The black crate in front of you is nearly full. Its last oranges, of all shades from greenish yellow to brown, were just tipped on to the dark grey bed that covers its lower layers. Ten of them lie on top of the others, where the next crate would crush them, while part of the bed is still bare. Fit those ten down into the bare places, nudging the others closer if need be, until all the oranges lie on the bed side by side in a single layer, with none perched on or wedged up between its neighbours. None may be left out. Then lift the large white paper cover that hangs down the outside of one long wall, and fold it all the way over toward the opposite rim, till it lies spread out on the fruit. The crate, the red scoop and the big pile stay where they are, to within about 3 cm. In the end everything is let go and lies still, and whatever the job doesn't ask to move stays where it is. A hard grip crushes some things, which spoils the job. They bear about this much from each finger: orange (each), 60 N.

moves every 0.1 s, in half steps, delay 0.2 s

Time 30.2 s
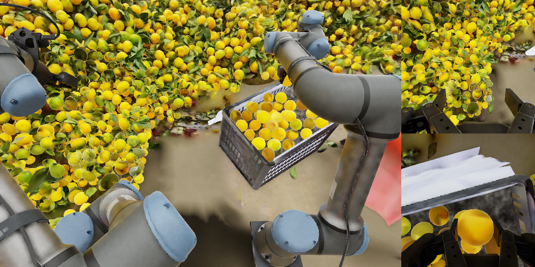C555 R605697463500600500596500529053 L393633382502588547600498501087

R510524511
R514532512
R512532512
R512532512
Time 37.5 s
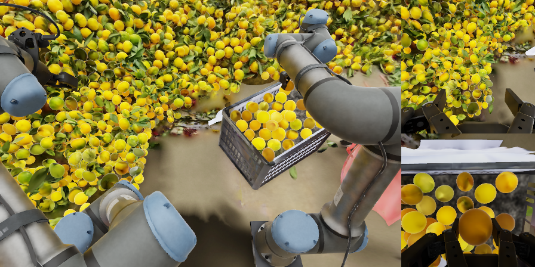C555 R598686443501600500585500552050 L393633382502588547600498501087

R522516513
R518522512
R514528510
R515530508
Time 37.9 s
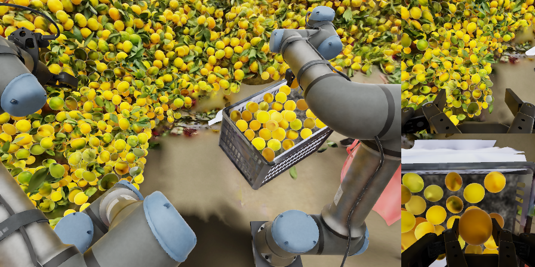C555 R605686447501600500585500552050 L393633382502588547600498501087

R515530508
R515530508
R511522507
R511522507
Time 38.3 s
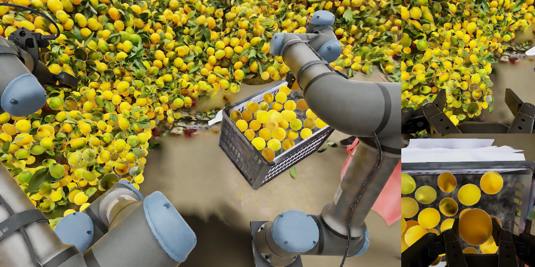C555 R608690449501600500585500552050 L393633382502588547600498501087

R513524506
R515530508
R515530508
R513530508
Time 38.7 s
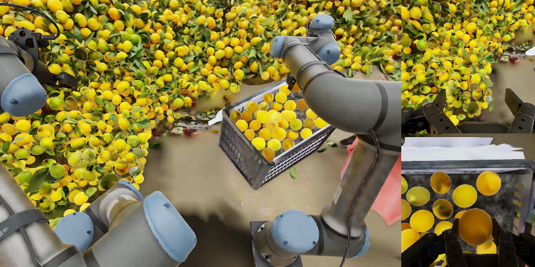C555 R610694450501600500585500552050 L393633382502588547600498501087

R515530508
R511522507
R511522507
R511524509
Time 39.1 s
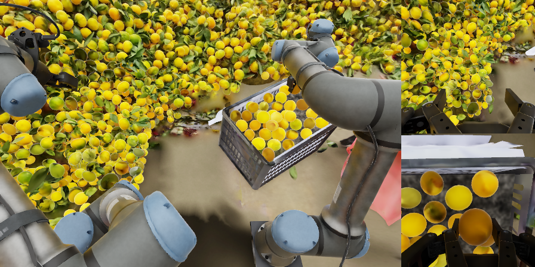C555 R613700452501600500585500552050 L393633382502588547600498501087

R516528510
R516528510
R515528508
R516528510
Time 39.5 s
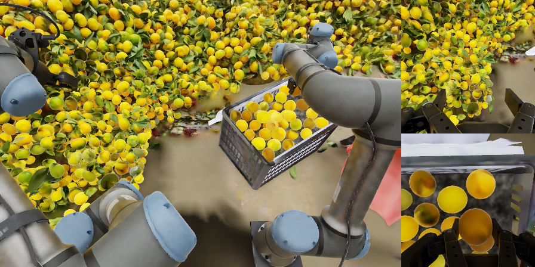C555 R615704453500600499585500552050 L393633382502588547600498501087

R511522507
R505522505
R500526500
R500536498
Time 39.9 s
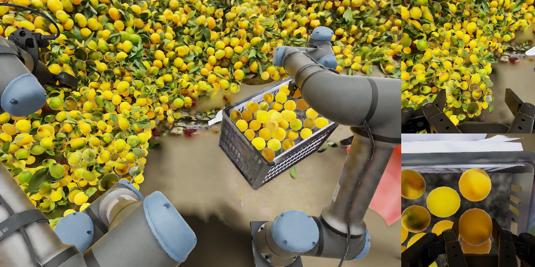C555 R617709455500600500585500552050 L393633382502588547600498501087

R500536498
R500536500
R500526500
R502518498
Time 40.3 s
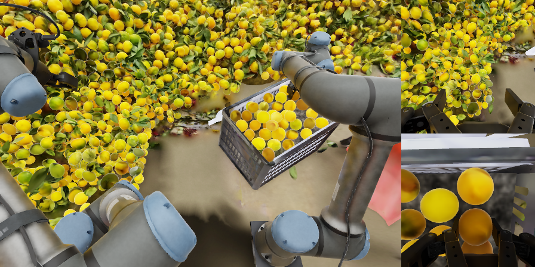C555 R617714455500600500585500552050 L393633382502588547600498501087

R500504498500500500514
R500500498500500500507
R500464498500500500507
R500430498
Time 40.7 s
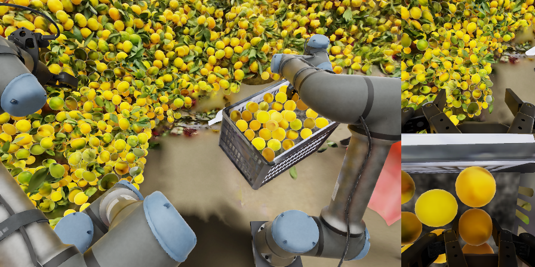C555 R618717455501600500585500552053 L393633382502588547600498501087

R491414493500490500514
R482426488500482500515
R475436481500476500514
R475434481500478500500
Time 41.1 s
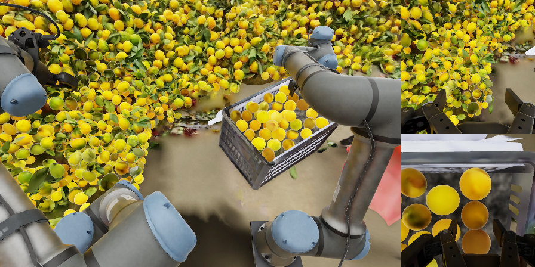C555 R617706454500600499584500555064 L393633382502588547600498501087

R484458488500486500500
R493480495
hold
hold
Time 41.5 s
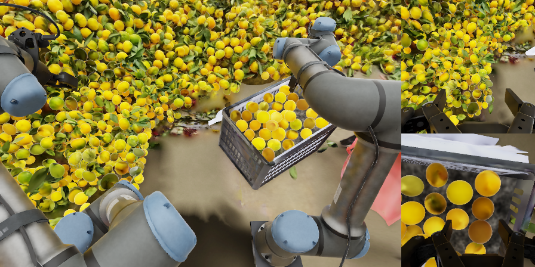C555 R613697451500600499577500564072 L393633382502588547600498501087

R476494489
R417484455502494500500
R350476408502490502500
R311474363502486502500
R316484340500486502500
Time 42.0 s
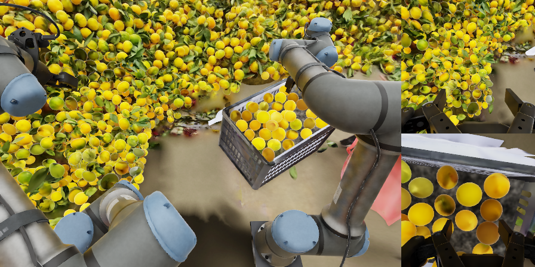C555 R609696449501600499576500565072 L393633382502588547600498501087

R352498347500486500500
R408504392500490500500
R459504449
R490500487
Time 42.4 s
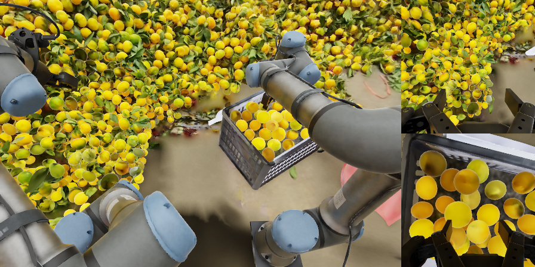C555 R574693419500600500569500572072 L393633382502588547600498501087

hold
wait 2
R500512498
R500524498
R497534496
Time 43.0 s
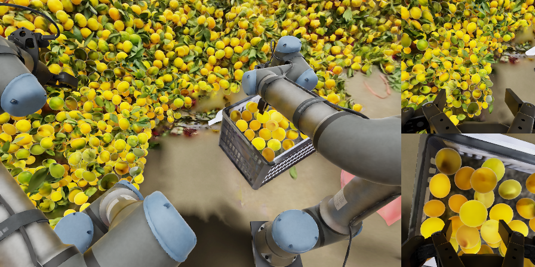C555 R571694416500600500568500573072 L393633382502588547600498501087

R497534496
R498534498
R500534500
R500536500
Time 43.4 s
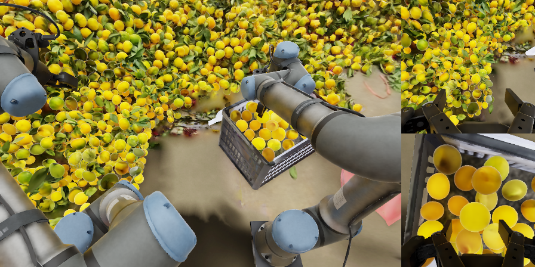C555 R571698415500600500568500573072 L393633382502588547600498501087

R500532498
R500530500
R500526500
R500520500
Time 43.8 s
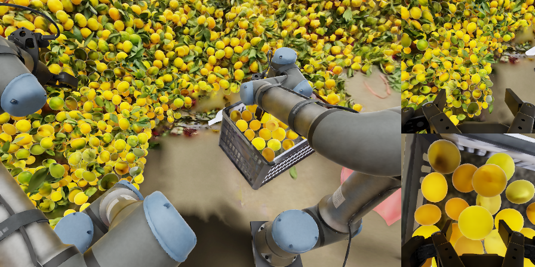C555 R571705415500600500568500573072 L393633382502588547600498501087

R502512498
R502508500
R500504500500500500460
R500500500500500500460
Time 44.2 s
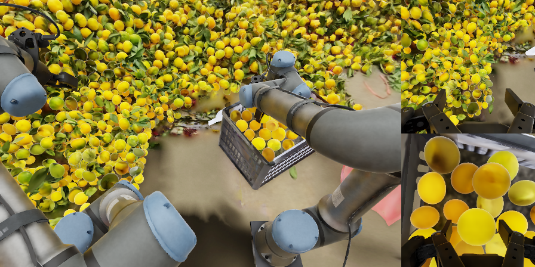C555 R571707415500600500568500573072 L393633382502588547600498501087

R500498500500500500460
R500498498500500500471
R500468500500500500472
R500438500500500500472
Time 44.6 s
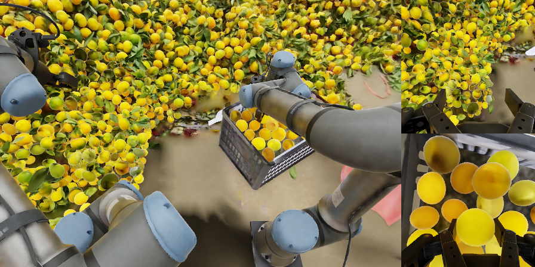C555 R571708415500600500568500573057 L393633382502588547600498501087

R500446502500500500472
R500476500
hold
hold
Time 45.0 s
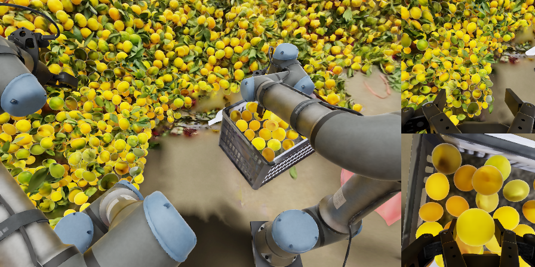C555 R571700415500600500568500573057 L393633382502588547600498501087

R538476511502490500490
R573450520502480500490
R603432526500474500490
R600432524500474500490
R600434524500474500490
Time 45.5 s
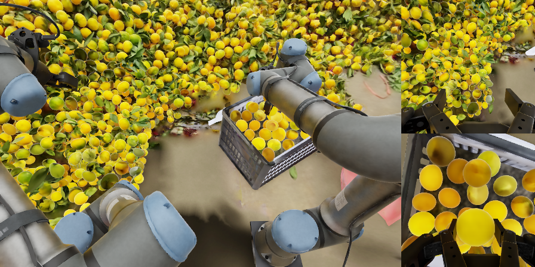C555 R577696417500600500564500577057 L393633382502588547600498501087

R600436524500472500490
R575462520498482500490
R550490511500492500490
R529510506
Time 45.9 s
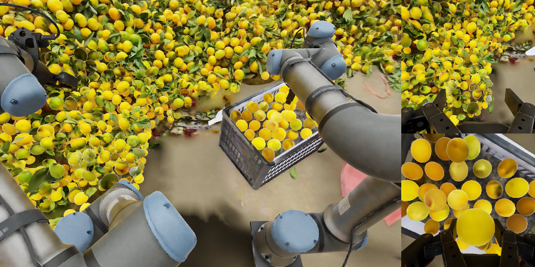C555 R595683421500600501550499587057 L393633382502588547600498501087

R525516507
R521526505
R517528506
R517532504
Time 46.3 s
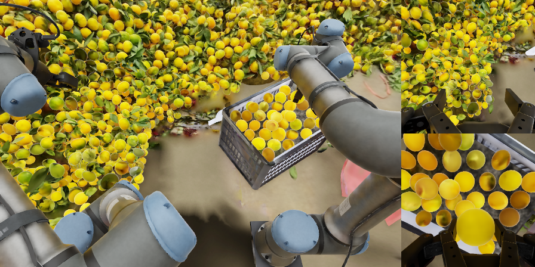C555 R603683423500600501547499588057 L393633382502588547600498501087

R517530504
R519532503
R515526504
R515528504
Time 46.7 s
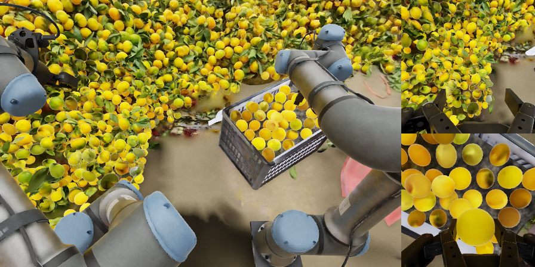C555 R606688424500600501547499588057 L393633382502588547600498501087

R515528504
R518532501
R518530501
R519532503
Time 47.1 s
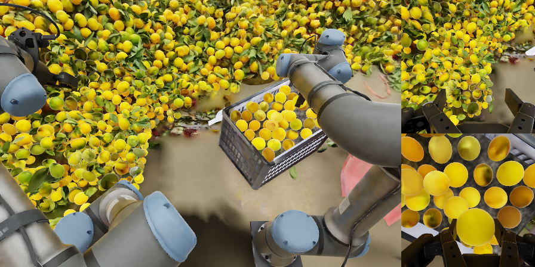C555 R609692425500600501547499588057 L393633382502588547600498501087

R517532504
R515528504
R514526502
R517528504
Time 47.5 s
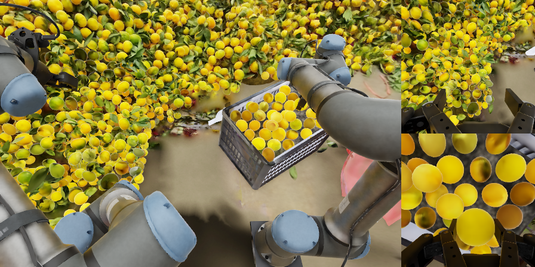C555 R612698426500600501547499588057 L393633382502588547600498501087

R519530503
R519532503
R516530502
R516532502
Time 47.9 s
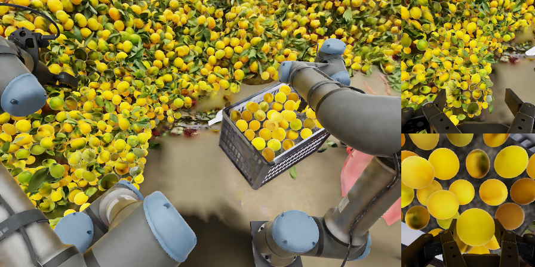C555 R615702426500600501547499588057 L393633382502588547600498501087

R514528502
R510530501
R504532499
R500536500
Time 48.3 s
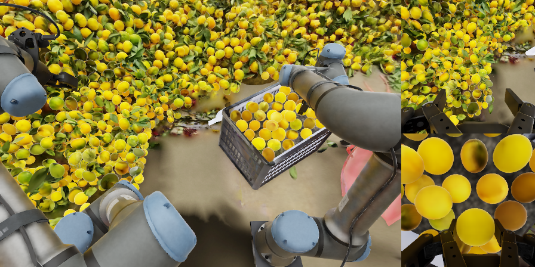C555 R618707427500600501547499588057 L393633382502588547600498501087

R500536500
R500536498
R500524498
R500516498
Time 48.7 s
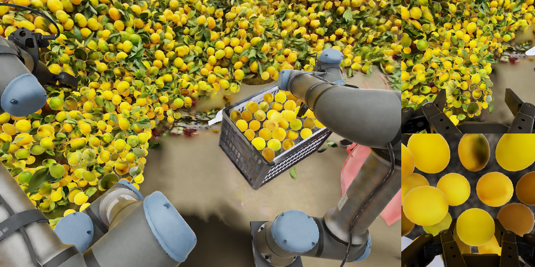C555 R618713427500600501547499588057 L393633382502588547600498501087

R500508500
R500506500498500500514
R500502500498500500507
R500466500498500500507
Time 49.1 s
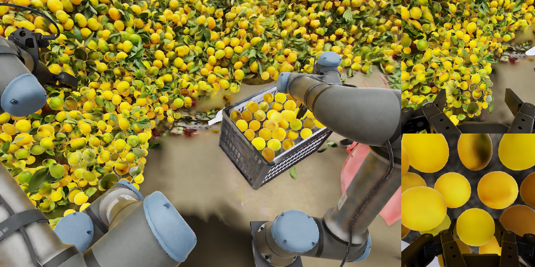C555 R618716427500600501547499588057 L393633382502588547600498501087

R500432500
R480396489
R462390477
R467426480
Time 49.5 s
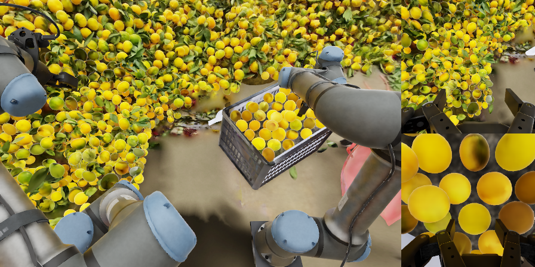C555 R618708427500600499547500588063 L393633382502588547600498501087

R487468494
hold
hold
hold
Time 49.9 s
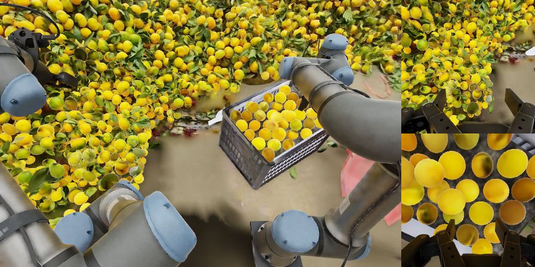C555 R614697424500600500547500588063 L393633382502588547600498501087

hold
R498500498500498500500
R492500497500488500500
R485498492500472500500
R478496489502458500500
R474494485502448500500
R471494484500444500500
R469494482500440500500
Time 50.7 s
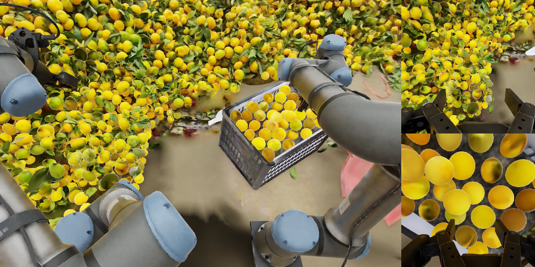C555 R611697423500600500534500594063 L393633382502588547600498501087

R471494482500442500500
R471494482500444500500
R476494485500452500500
R480496487500462500500
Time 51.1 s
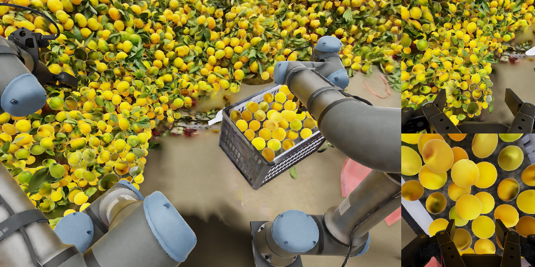C555 R606696420500600500497500600063 L393633382502588547600498501087

R489498491500476500500
R495498497500488500500
hold
hold
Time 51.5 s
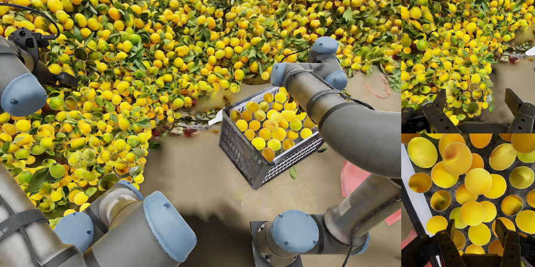C555 R602695418500600500472500596063 L393633382502588547600498501087

hold
hold
R500512498
R499524496
R499534496
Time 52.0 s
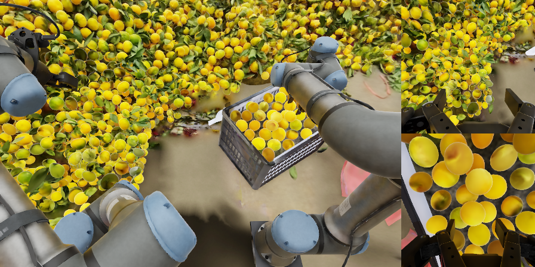C555 R602695418500600500471500596063 L393633382502588547600498501087

R501532496
R502534498
R500534500
R500534500
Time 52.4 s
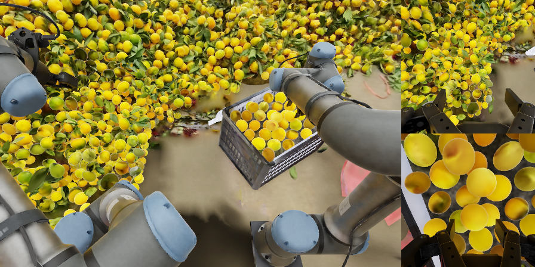C555 R602700417500600500471500596063 L393633382502588547600498501087

R500532500
R500530500
R500528500
R500520500
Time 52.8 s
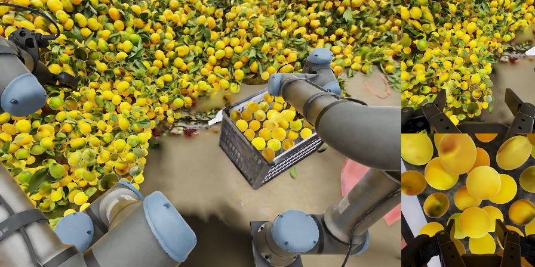C555 R602706417500600500471500596063 L393633382502588547600498501087

R500512500
R500508500
R500504498500502500466
R500502498500502500466
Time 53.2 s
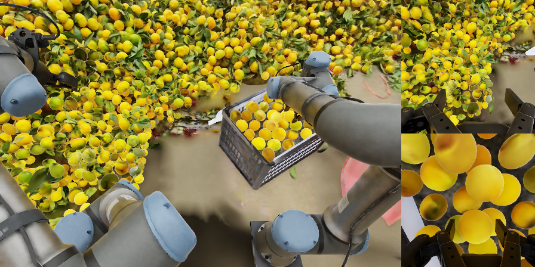C555 R602709417500600500471500596063 L393633382502588547600498501087

R500498500500500500467
R500496500500500500477
R500468500500500500479
R500438502502500500479
